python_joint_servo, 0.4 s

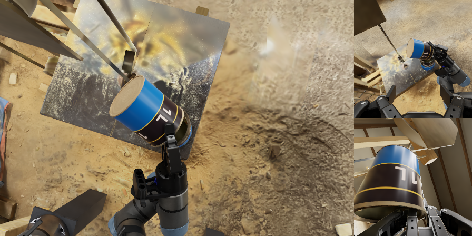R joints -32 -121 -124 102 55 -96, 509 -29 894, 83 24 49, -36 -43 82, 16. L joints -75 -54 -90 -97 70 42, 324 154 1081, 54 -21 -82, -51 -85 -12, 87. Camera 554 -102 1620, -3 8 -100, 29 -95 -9
right.servo_j([-0.555, -2.117, -2.164, 1.787, 0.953, -1.671])
right.gripper.move(0.016)
left.servo_j([-1.309, -0.938, -1.568, -1.687, 1.228, 0.741])
left.gripper.move(0.087)

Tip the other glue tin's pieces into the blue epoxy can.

right.servo_j([-0.554, -2.190, -2.100, 1.992, 0.927, -1.591])
right.gripper.move(0.000)
left.gripper.move(0.088)
